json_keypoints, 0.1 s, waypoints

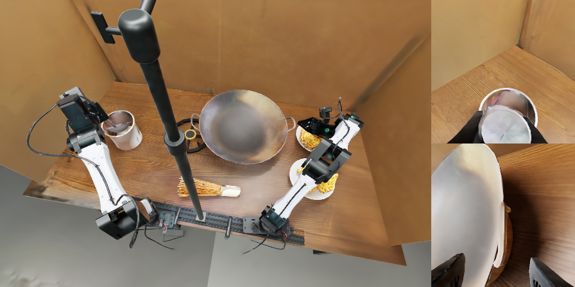R 436 -420 190, 59 64 -50, 21 -71 -67, 48. L 300 445 408, 76 51 -41, 60 -79 12, 24. Camera -164 -45 984, 51 3 -86, 6 -100 0
{"right": {"points": [365.7, -496.6, 249.3, 428.9, -395.5, 212.6, 443.1, -443.7, 167.1]}, "left": {"points": [209.7, 383.4, 457.8, 313.4, 427.4, 411.0, 287.3, 462.0, 405.9]}}

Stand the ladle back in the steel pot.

{"right": {"points": [366.1, -497.3, 248.4, 428.7, -395.8, 212.0, 443.4, -443.7, 166.6]}, "left": {"points": [205.4, 380.2, 432.5, 300.8, 430.6, 379.1, 289.0, 446.6, 376.8]}}
